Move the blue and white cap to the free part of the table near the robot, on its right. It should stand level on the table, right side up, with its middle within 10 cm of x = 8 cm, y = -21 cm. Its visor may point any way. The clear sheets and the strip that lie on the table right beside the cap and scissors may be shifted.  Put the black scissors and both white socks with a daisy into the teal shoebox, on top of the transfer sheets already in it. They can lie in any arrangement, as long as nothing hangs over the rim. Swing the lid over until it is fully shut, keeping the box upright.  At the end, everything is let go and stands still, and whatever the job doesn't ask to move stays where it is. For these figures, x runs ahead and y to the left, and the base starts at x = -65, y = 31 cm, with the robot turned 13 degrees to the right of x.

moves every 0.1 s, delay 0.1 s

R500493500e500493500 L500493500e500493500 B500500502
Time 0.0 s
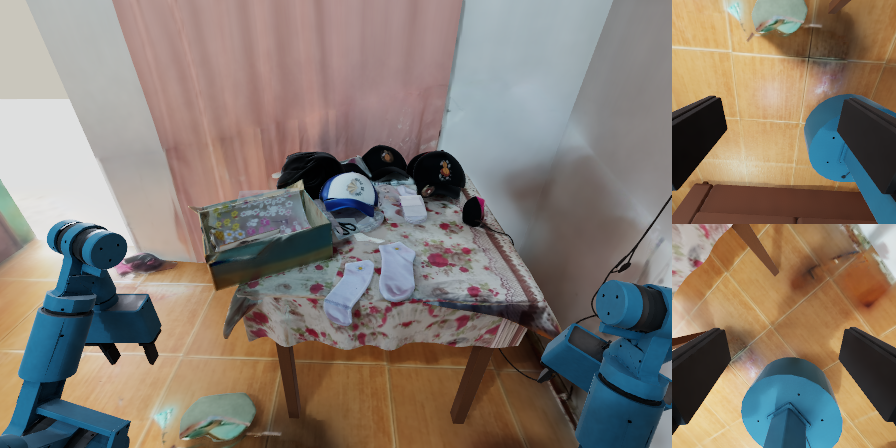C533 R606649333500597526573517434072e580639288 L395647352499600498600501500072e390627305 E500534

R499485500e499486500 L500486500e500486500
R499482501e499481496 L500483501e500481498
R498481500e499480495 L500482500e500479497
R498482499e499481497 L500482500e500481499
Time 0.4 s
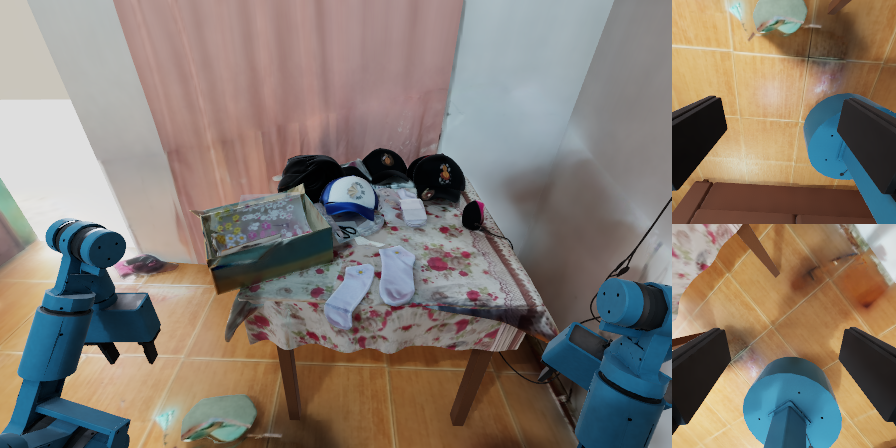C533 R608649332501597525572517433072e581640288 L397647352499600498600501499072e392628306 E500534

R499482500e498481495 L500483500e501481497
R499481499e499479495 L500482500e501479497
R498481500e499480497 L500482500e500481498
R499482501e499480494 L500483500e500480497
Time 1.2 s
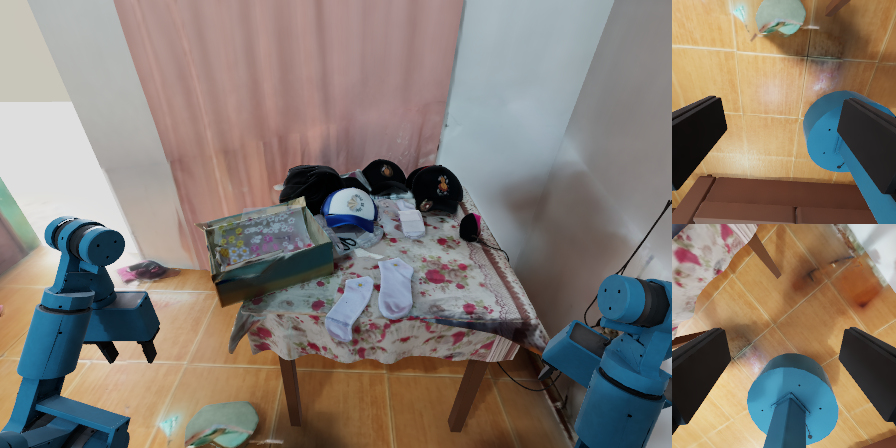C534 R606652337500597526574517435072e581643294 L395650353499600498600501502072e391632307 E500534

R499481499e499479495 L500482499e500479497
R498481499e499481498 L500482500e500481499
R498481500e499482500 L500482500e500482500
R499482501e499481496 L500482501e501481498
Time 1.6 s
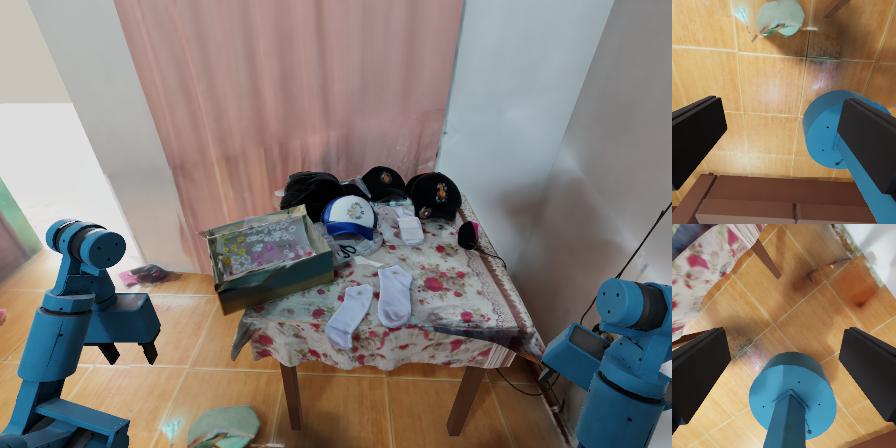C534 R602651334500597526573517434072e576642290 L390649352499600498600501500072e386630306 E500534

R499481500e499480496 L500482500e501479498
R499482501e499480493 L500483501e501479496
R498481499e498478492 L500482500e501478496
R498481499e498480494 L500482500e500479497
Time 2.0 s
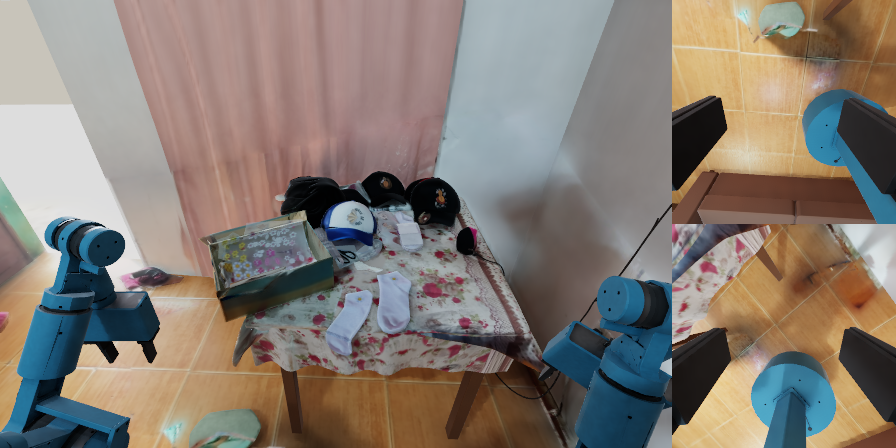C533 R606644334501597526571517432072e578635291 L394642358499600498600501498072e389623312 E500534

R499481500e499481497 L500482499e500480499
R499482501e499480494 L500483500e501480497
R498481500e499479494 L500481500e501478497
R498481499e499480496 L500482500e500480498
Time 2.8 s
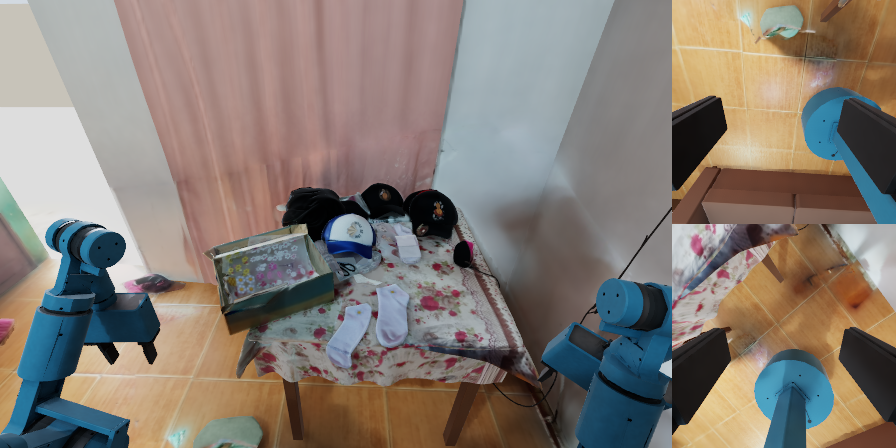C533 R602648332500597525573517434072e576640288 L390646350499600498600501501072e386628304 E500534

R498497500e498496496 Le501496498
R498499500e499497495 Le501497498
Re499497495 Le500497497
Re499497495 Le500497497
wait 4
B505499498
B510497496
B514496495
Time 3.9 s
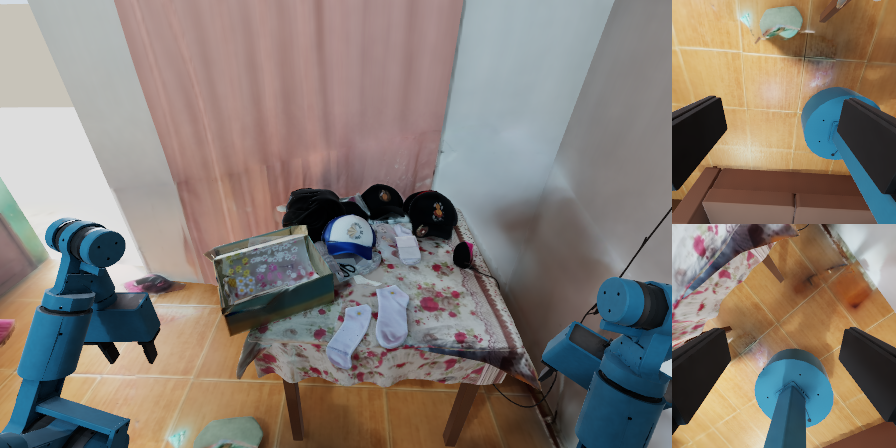C533 R602649332500597526573517434072e576640289 L390647350499600498600501500072e386628305 E500534

B518495495
B519495494
B519495494
B519495494
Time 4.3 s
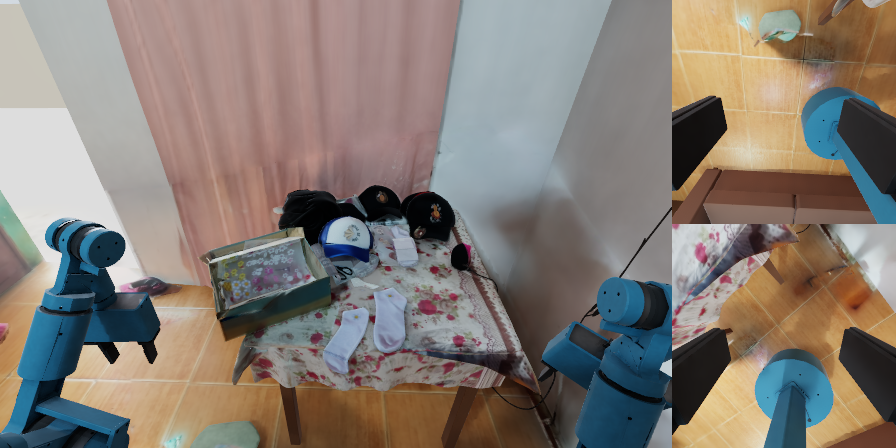C533 R606648336501597526573517433072e579640292 L394647355499600498600501500072e390628309 E500534

B519495493
B519495493
B519495493
B519494494
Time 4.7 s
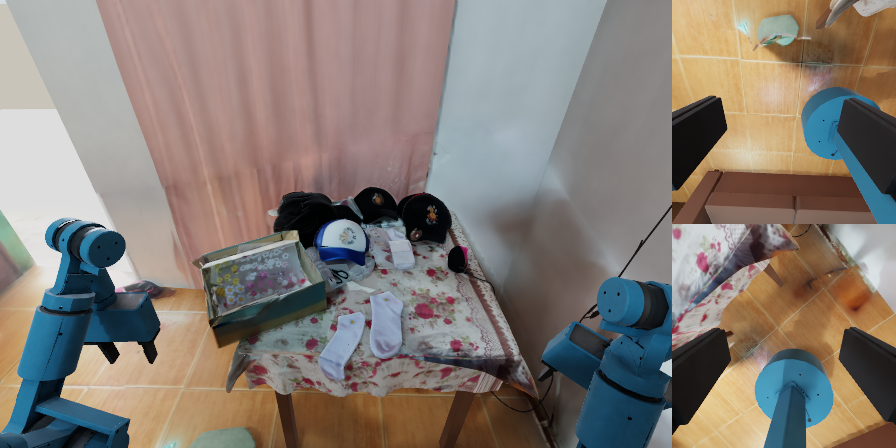C533 R604652333501597526573517434072e578643289 L392651351499600498600501500072e388632306 E500534

B519494494
B519494494
B519495494
B519495494
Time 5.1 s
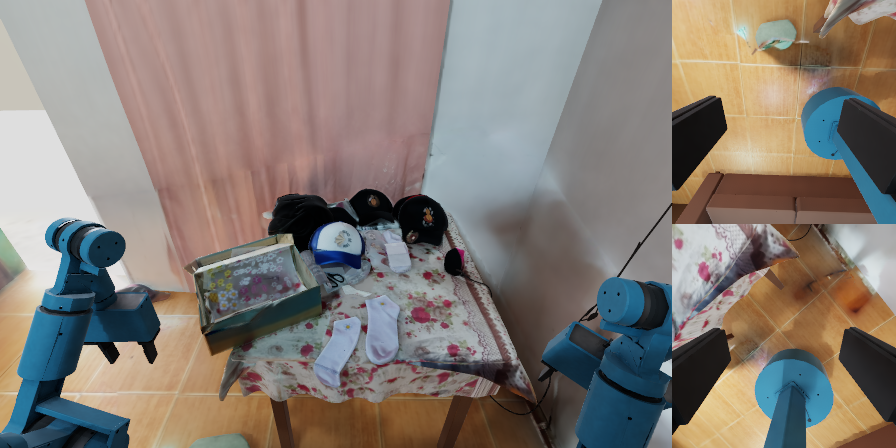C533 R610651336501597526572517433072e584643293 L399650356499600498600501500072e394631310 E500534

B519495493
B519495493
B519495493
B519495494
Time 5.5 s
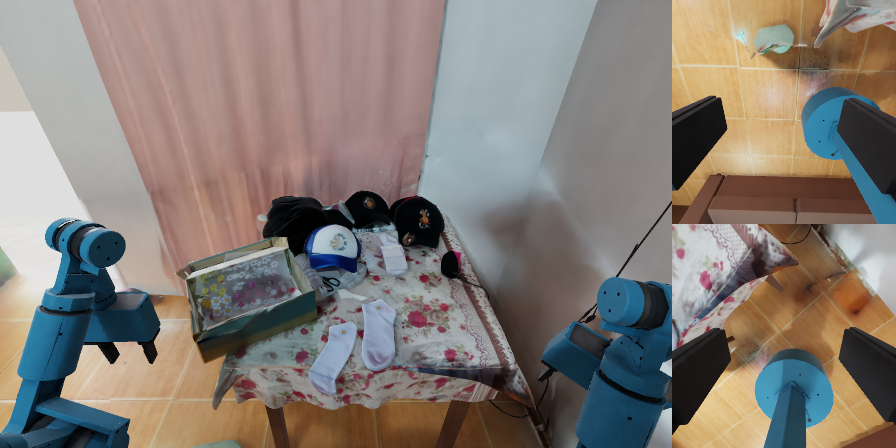C533 R606651336501597526573517433072e580642292 L395650355499600498600501500072e390631309 E500534

B519495494
B519494494
B519494493
B519494493
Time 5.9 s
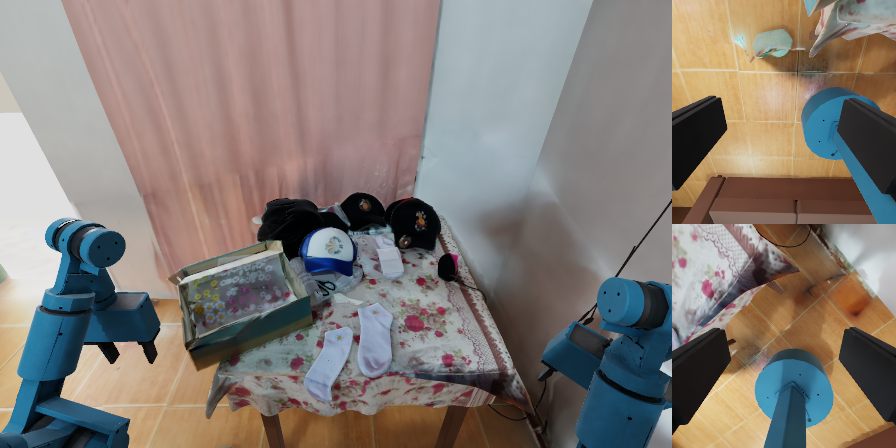C533 R607649333501597526573517433072e581641289 L396648352499600498600501500072e391629307 E500534

B519495494
B519495494
B519495494
B519495494
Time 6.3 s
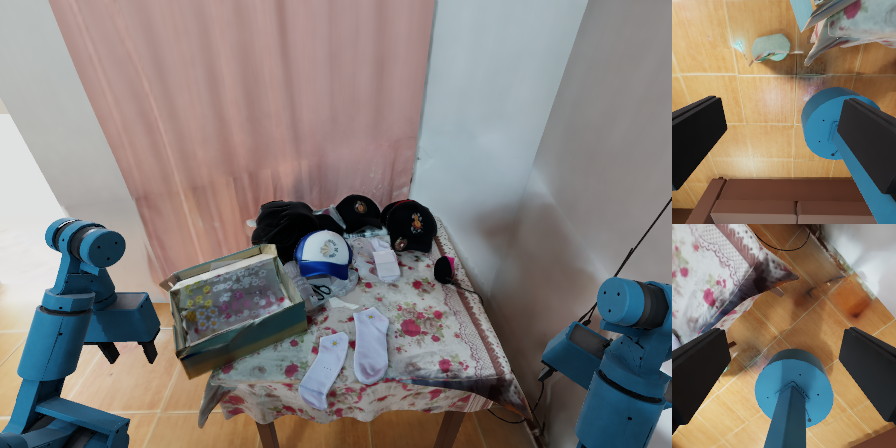C532 R604646334500597526574517435072e579638290 L392645349499600498600501502072e389626303 E500534

B519495494
B519495493
B519495493
B519495493
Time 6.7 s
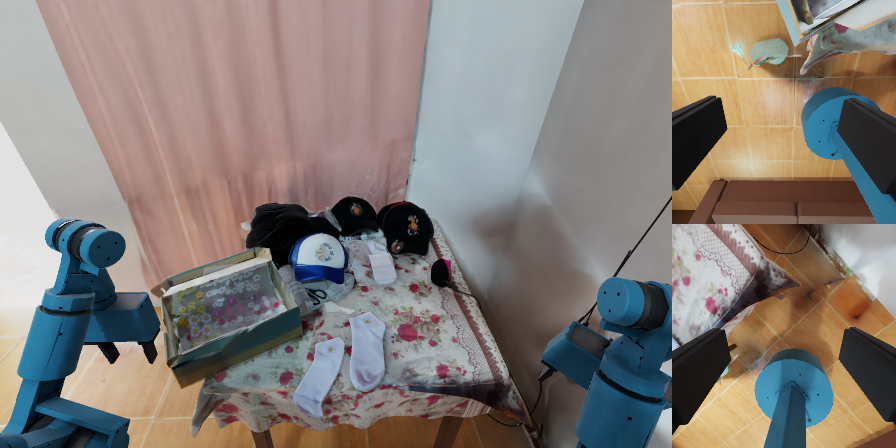C533 R604651336501597526573517433072e578642292 L393649355499600498600501500072e388630309 E500534

B519495494
B519494494
B519494494
B519494494
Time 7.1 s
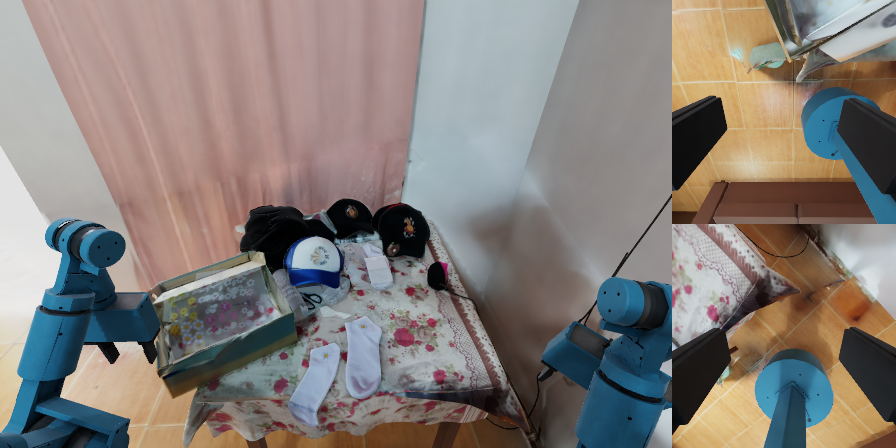C533 R607650339500597526574517435072e582641295 L396648355499600498600501501072e392629309 E500534

B519495493
B519495493
B519495493
B519495494
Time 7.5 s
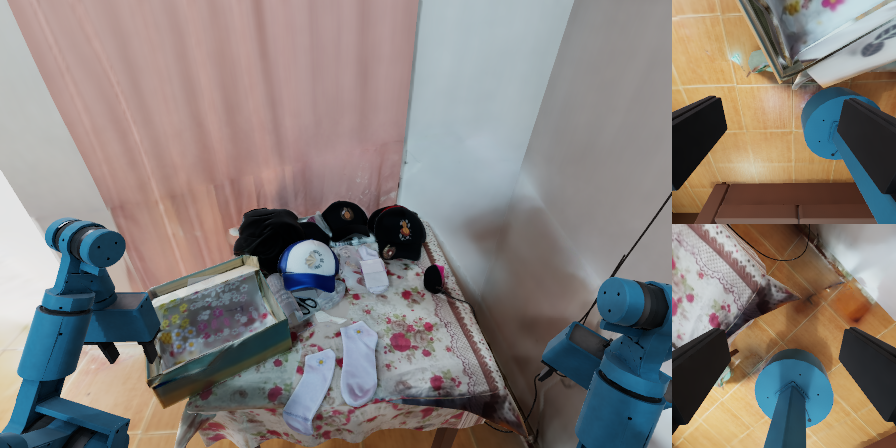C533 R607649329500597526573517434072e581641285 L395648345499600498600501501072e391629300 E500534

B519495494
B519495494
B519495494
B519495493
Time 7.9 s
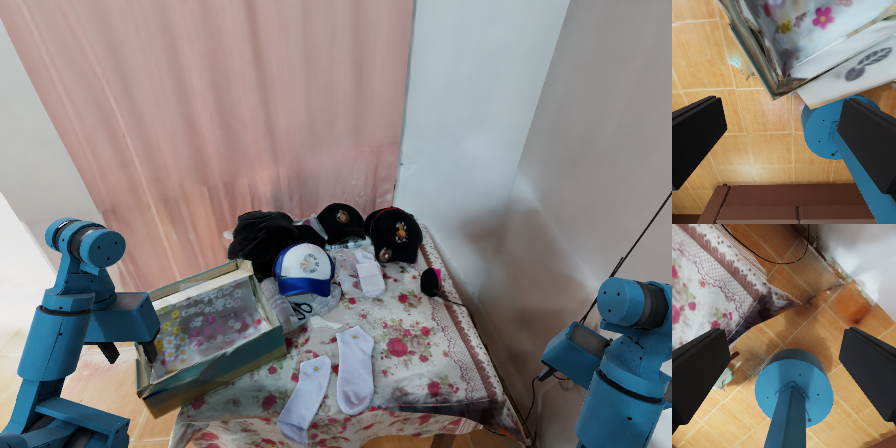C532 R609649335501597526572517433072e582640291 L397647355499600498600501499072e393628310 E500534

B519495493
B519495494
B519495494
B519495494
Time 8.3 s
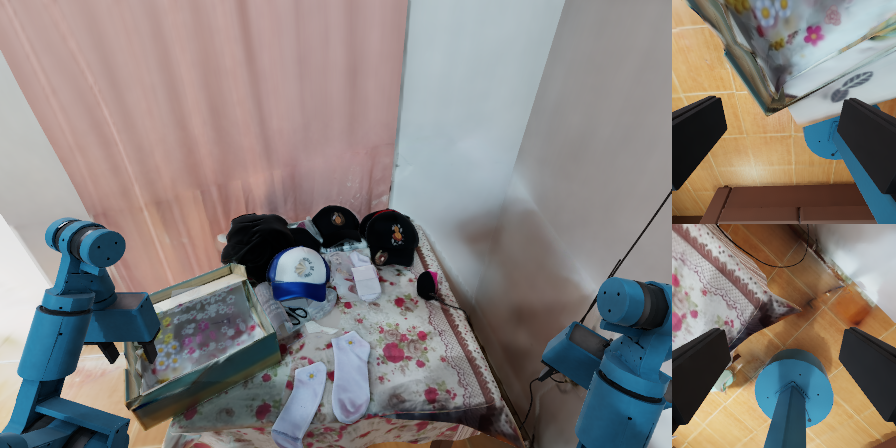C533 R606650331500597526573517434072e580641287 L395649349499600498600501501072e391630303 E500534

B519495493
B519495493
B519494493
B519494493
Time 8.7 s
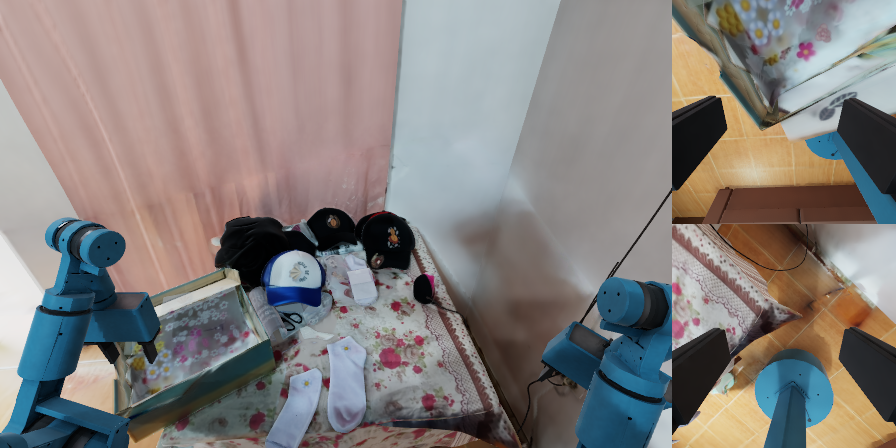C533 R607650335500597526573517434072e581641290 L396649352499600498600501501072e392630306 E500534

B519494494
B519495494
B519495494
B519495494
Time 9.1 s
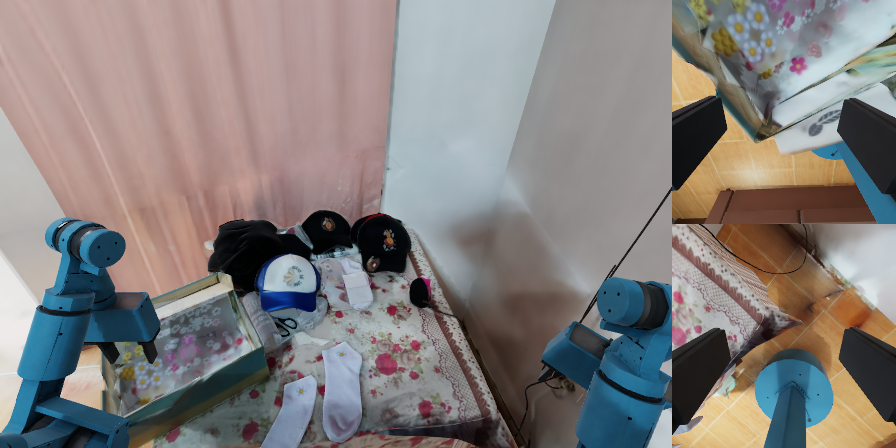C532 R607648335501597526573517434072e580639291 L395646354499600498600501500072e391627308 E500534

B519495494
B520495494
B520495493
B519495493
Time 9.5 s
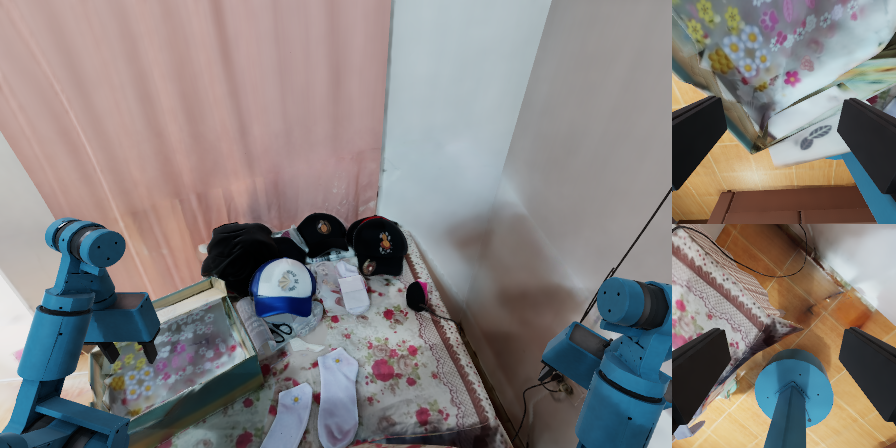C533 R606648333501597526573517433072e580640289 L394647352499600498600501500072e390628306 E500534

B519495493
B519495493
B519495494
B519495494
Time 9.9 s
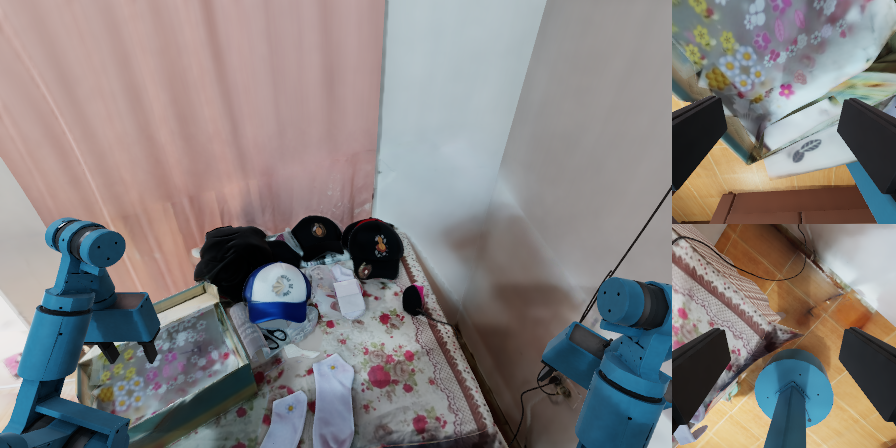C533 R605650331501597526572517433072e578641288 L394648352499600498600501499072e389629307 E500534

B519495494
B519495494
B519495493
B519495493
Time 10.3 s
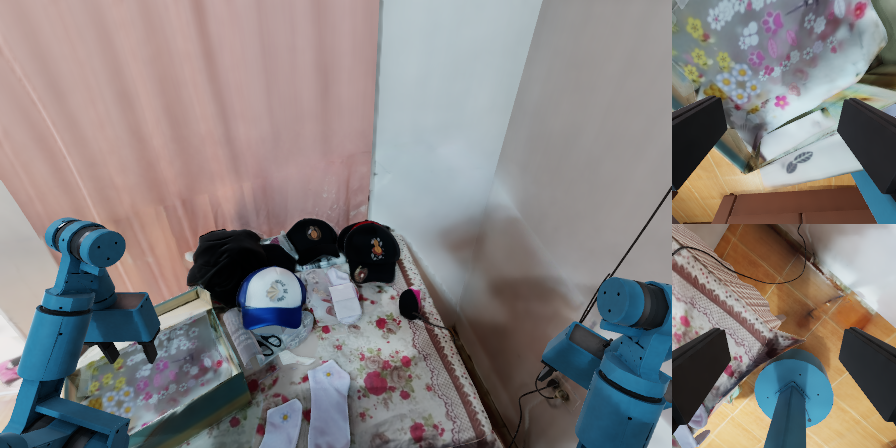C533 R601647335501597526572517433072e574638291 L389646355499600498600501499072e385627309 E500534

B519495494
B519495494
B519495494
B519495494
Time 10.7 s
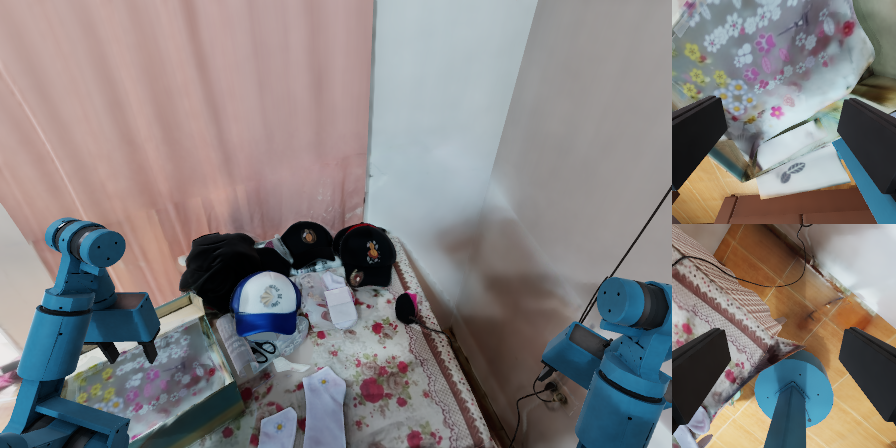C533 R607649334501597526572517433072e580640291 L396648354499600498600501500072e391629308 E500534

B519495493
B519495493
B519495493
B519495494
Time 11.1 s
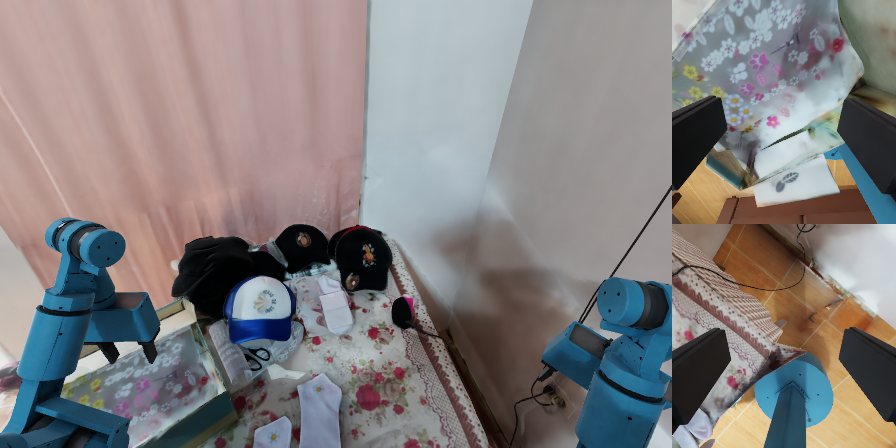C533 R605649333500597526573517434072e579640288 L394648351499600498600501500072e390629305 E500534

B515496495
B510497497
B505498499
hold
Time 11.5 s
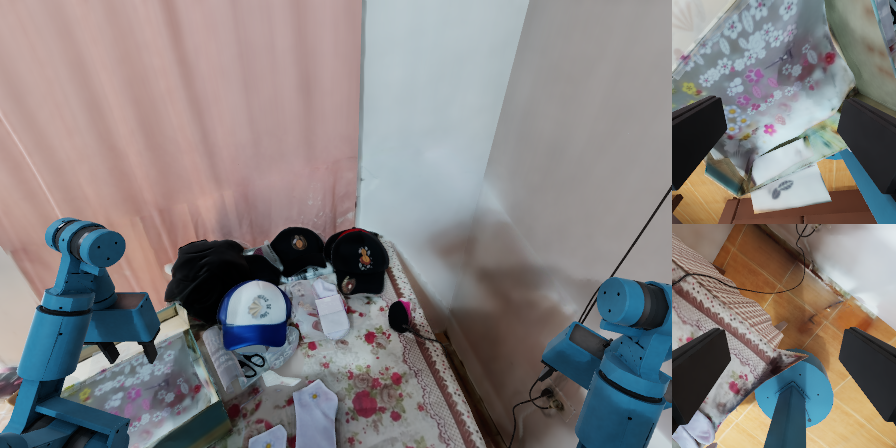C533 R606650334500597526573517434072e579641290 L394649352499600498600501500072e390630306 E500534

hold
hold
L514500496
L529501491
L547503487500499500500
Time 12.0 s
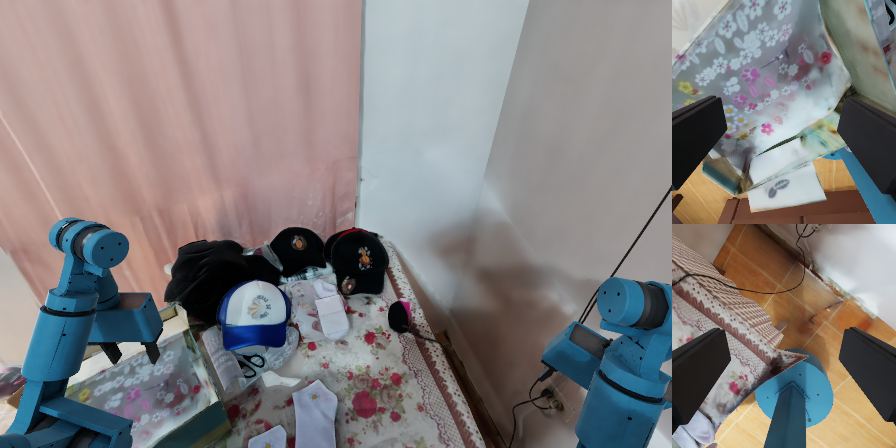C533 R606650334500597526573517434072e579641290 L399649350499600498600501500072e396631306 E500534

L558504484
L564504482501500499500
L565504481
L565506482500500499500e538505489
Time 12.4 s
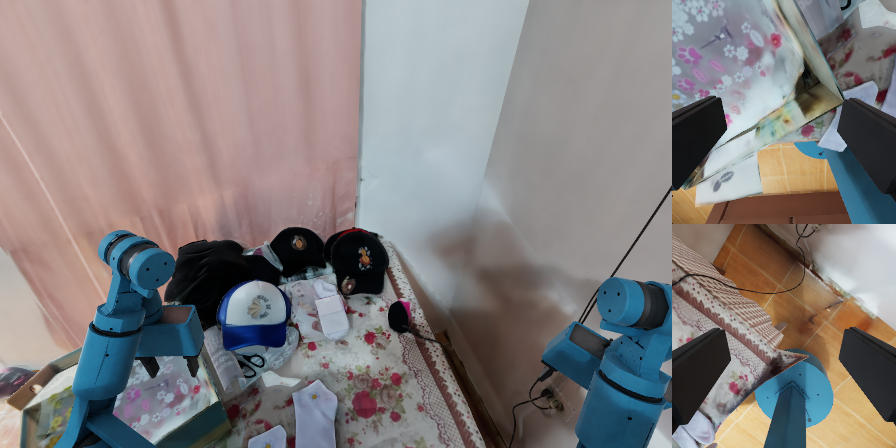C533 R606650334500597526573517434072e579641290 L425651343499600499600501502072e413634302 E500534

L566508484500499499500e533504489
L564512486500500500494
L565516487500500500494
L564520490500499500490
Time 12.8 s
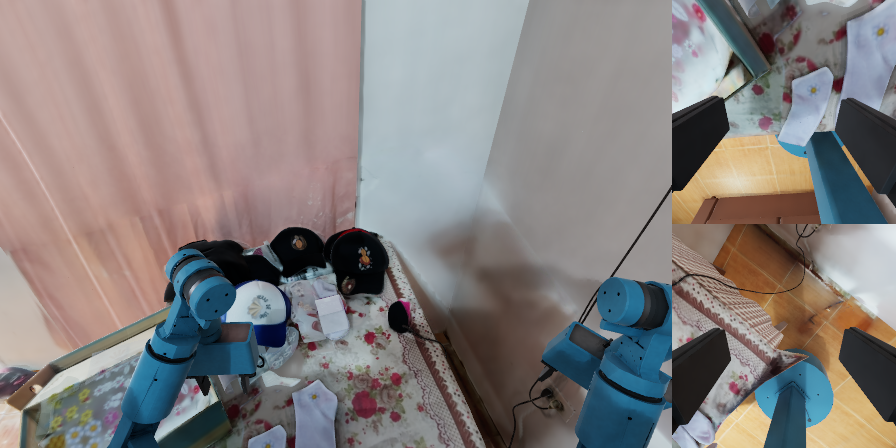C533 R606650334500597526573517434072e579641290 L452656337499600499600501504067e427636297 E500534

L563523493500499500492e515499495
L561526496500499500488e508497500
L557529499500500500491
L555528498500500500488
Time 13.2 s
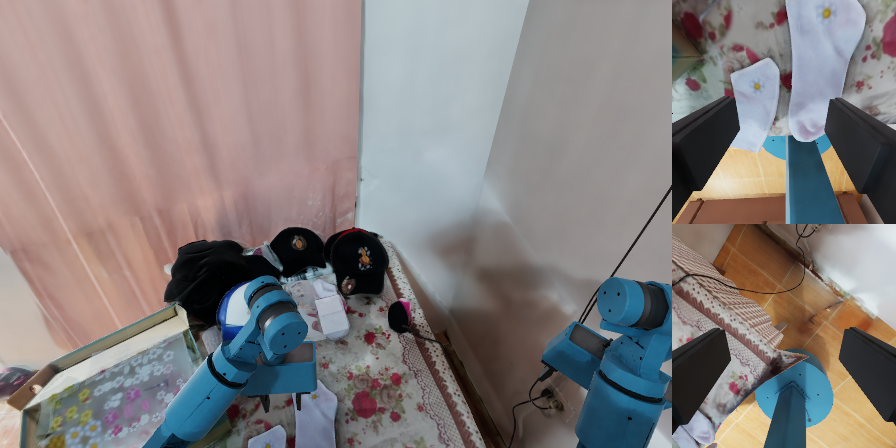C533 R606650334500597526573517434072e579641290 L479667336500600500600500506053e435635295 E500534

L552527498500499500491e506487513
L540521500500499501492e502485516
L528515501501500501495
L514507501
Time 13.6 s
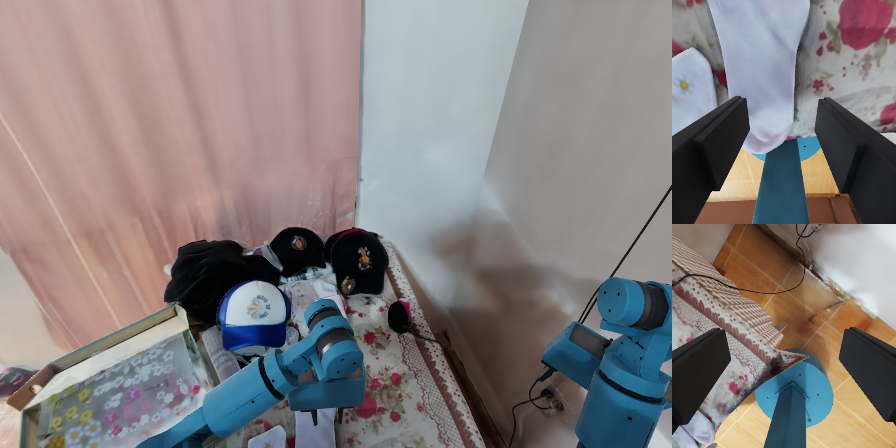C533 R606650334500597526573517434072e579641290 L496676335500600499600500508042e439631298 E500534

L503501500
hold
hold
L499510502
L499521504
